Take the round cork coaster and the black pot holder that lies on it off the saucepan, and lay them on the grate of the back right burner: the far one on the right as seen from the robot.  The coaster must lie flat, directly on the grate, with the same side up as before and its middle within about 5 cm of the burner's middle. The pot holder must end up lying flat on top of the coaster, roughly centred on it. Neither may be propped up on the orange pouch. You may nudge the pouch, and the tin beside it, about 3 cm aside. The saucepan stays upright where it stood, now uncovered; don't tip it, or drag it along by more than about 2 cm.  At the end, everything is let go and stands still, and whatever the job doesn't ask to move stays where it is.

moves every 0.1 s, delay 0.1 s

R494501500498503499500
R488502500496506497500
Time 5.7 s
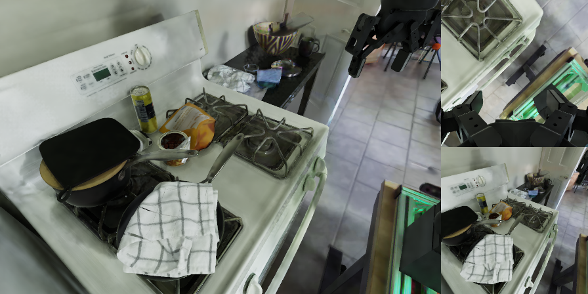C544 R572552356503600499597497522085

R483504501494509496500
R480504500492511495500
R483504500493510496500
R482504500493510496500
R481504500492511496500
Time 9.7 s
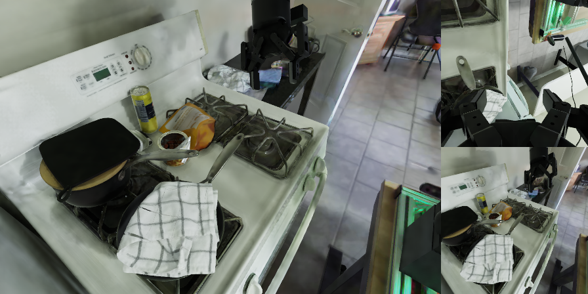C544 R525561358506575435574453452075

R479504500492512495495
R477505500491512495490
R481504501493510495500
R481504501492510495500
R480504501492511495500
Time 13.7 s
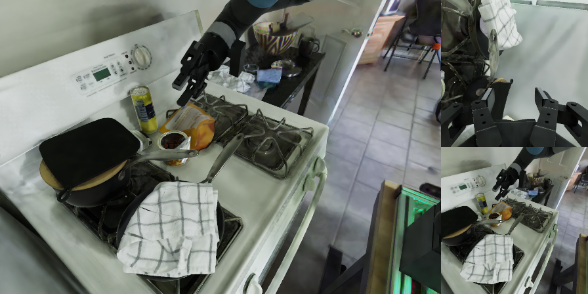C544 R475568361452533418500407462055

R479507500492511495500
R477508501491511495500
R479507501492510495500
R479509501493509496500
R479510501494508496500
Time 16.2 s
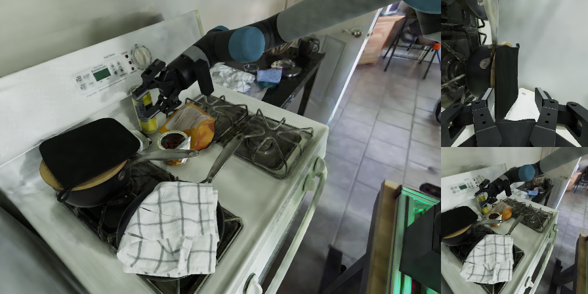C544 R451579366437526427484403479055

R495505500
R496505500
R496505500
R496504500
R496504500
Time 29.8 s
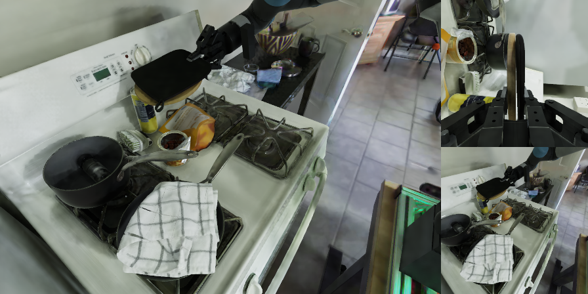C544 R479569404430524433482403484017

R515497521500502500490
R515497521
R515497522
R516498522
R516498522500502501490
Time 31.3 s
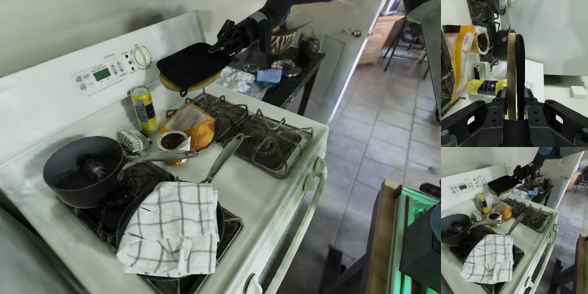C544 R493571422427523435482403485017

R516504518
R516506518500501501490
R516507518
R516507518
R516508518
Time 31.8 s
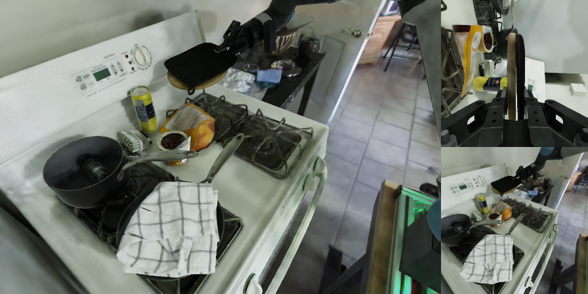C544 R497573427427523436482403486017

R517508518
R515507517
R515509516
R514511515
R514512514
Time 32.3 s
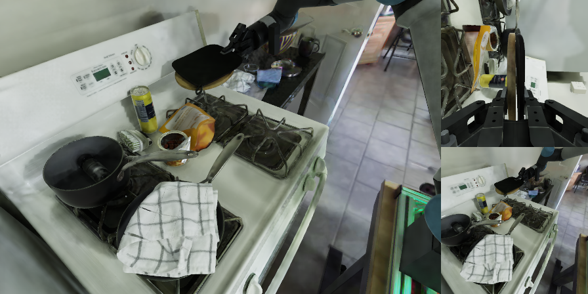C544 R501576431427522436482403486017

R515514513
R515514513501501500490
R515515513
R514515513
R513515512
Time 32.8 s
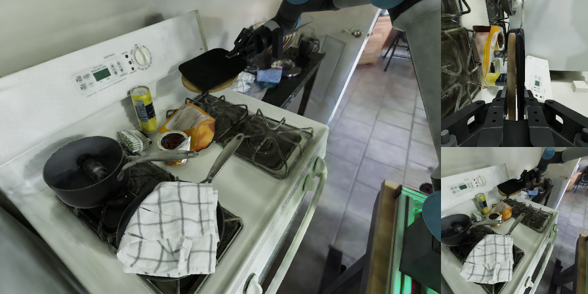C544 R506581435426523436482403486017

R513514511
R512513510
R511512509
R510511509
R509510508
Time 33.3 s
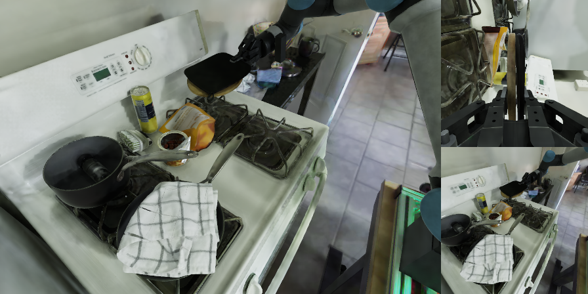C544 R509586437426523436482403486017

R508508508
R507507507
R507506507
R506506506
R506505506
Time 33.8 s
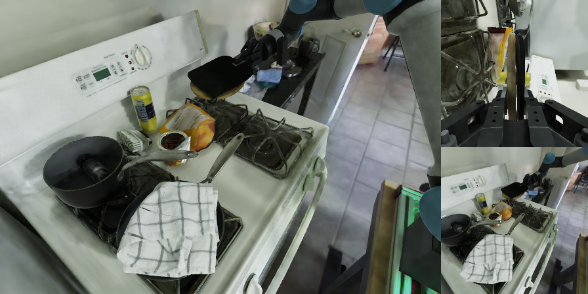C544 R511589439426523436482403486017

R505504506
R504503506
R504503505
R504502505
R504502504
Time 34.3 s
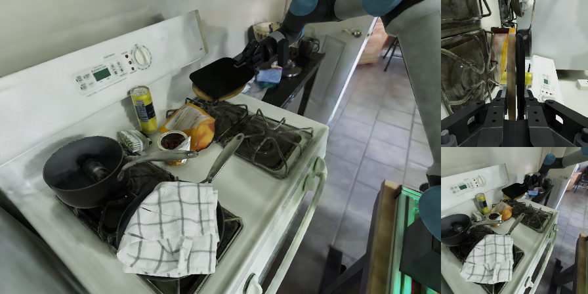C544 R512590440426523436482403486017

R503502504
R503501504
R503501504
R503501504
R503501504
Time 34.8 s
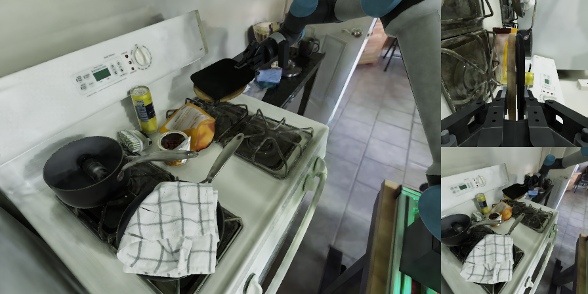C544 R513591440426523436482403486017

R503501504
R503501504
R503501505
R503501504
R502501503
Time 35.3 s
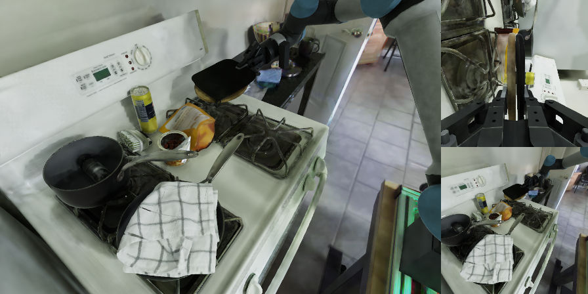C544 R514592441426523437482403486017

R501500502
hold
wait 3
R499505500
R499511501
R498517501
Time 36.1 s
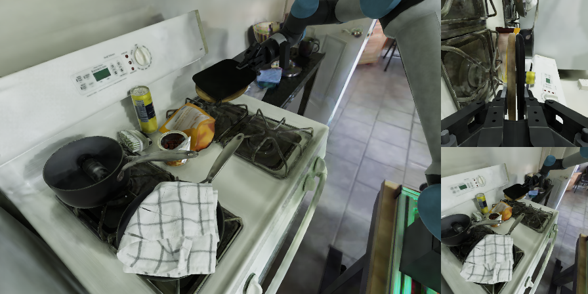C544 R514593442426523437482403485017

R498517501
R497520501
R497521500
R496522500
R496520500
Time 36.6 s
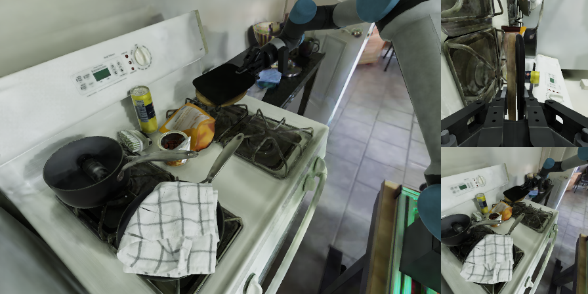C544 R514598443426523437482403485017

R497520499
R497519499500501499490
R497518498501501498490
R497515498
R497514498501500497490
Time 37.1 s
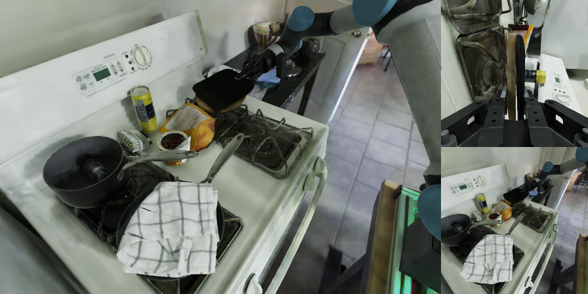C544 R513604443426524437482403484017

R498512498502500497490
R498512497502500497490
R498510497502500497490
R498509496
R497508496
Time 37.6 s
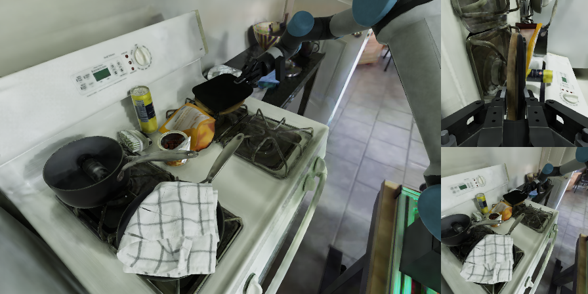C544 R513608443426528438479404482018

R497507496501499498490
R497507495
R498506496501499498490
R497505495
R497505494
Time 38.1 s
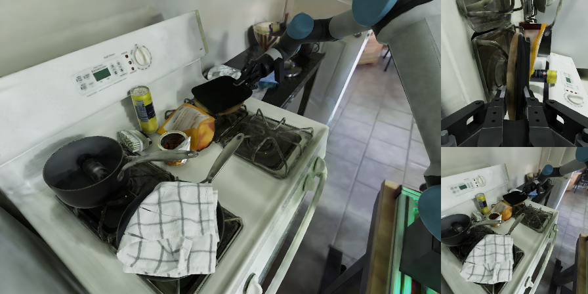C544 R513609443427529439477404481019

R496504494
R496503494
R496502494
R496502494
R496502495501499499490
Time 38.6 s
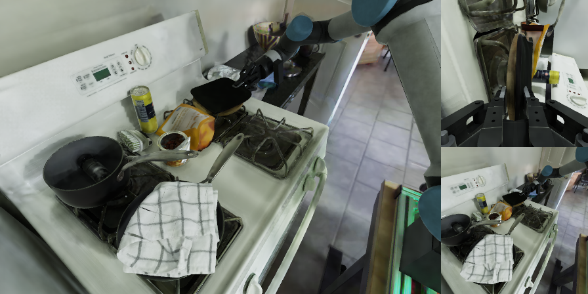C544 R512611442427530439477405481020

R496501495
R496501495
R496501495
R496501494
R496501494
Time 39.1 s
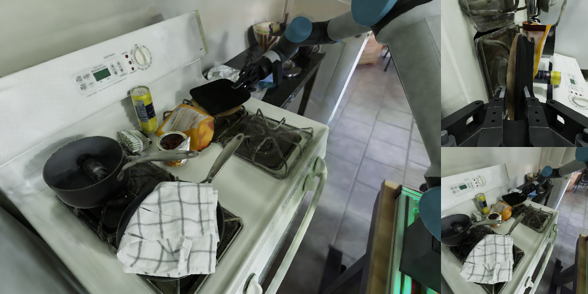C544 R511611441427531439477405480020

R496501494
R496500495
R497500495
R497499496
R498499496
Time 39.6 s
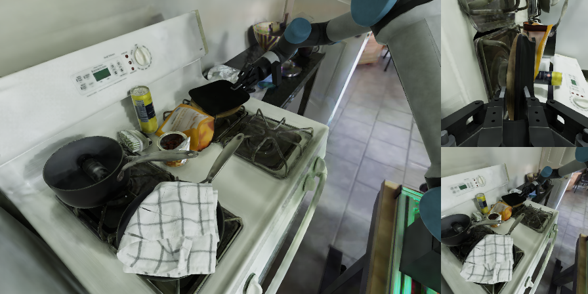C544 R511612441427531438476405480020

R498499497
R498499497
R498499497
R499499498
hold
hold
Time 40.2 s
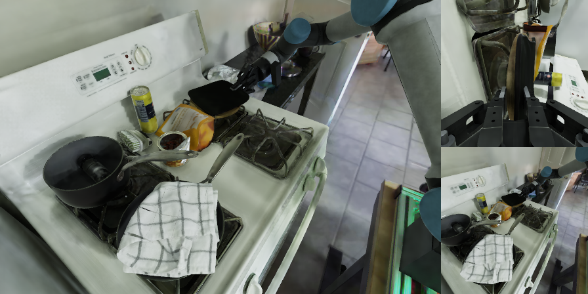C544 R510612440428531438476405480020

hold
hold
hold
R500500500502501498514
R499501499503501496511
R498502499505501494515
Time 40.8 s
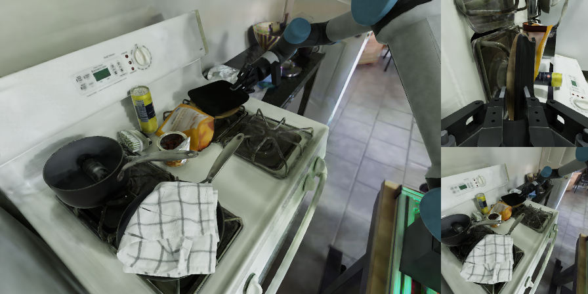C544 R510612440428532439476405479020

R497503498506500492515
R497503498507500492518
R497503498507500492506
R500502500505500494505
R502501502503500496500
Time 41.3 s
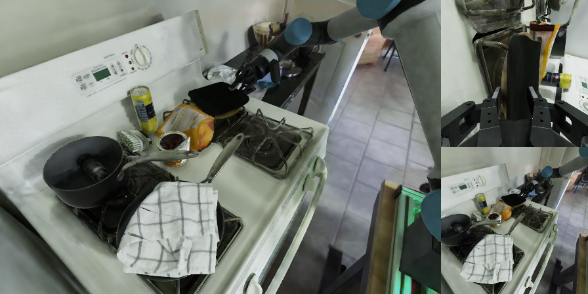C544 R509613439431541441468409473037

R506500506
R509500508
R513499511
R515499513
R517499514
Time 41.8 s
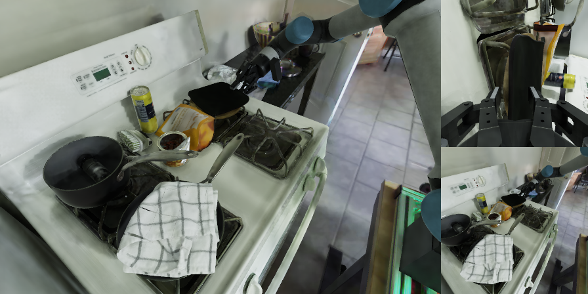C544 R511612441432544442467410472038

R518500515
R518499516
R519498516
R517497515
R515493513500500500508
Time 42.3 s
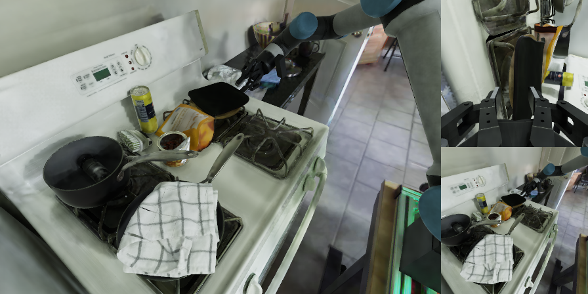C544 R516611445432544442467410472038

R512489511500500500508
R511486509500500500508
R510483509500500500508
R508485507
R507483507500501500509
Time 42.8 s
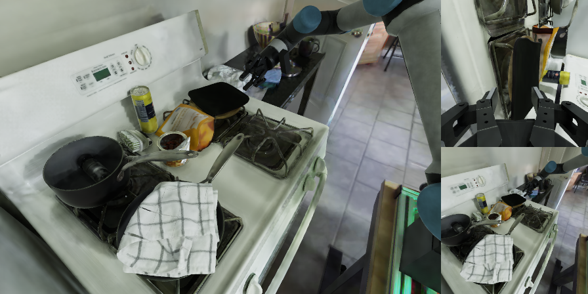C544 R519607447432544441466410472046

R506482507500501500509
R506479507500501500509
R507477507500500500509
R506479506
R505484505
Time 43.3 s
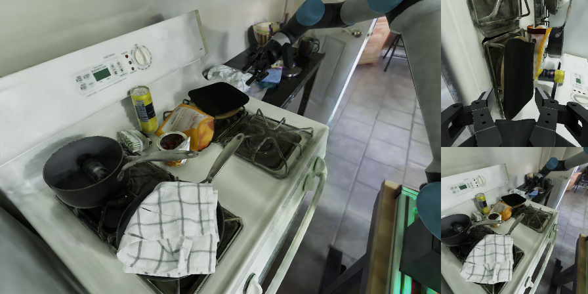C544 R521602449432544442466410472055

R504489504
R502493503
R502496503
R501498502
R501499502
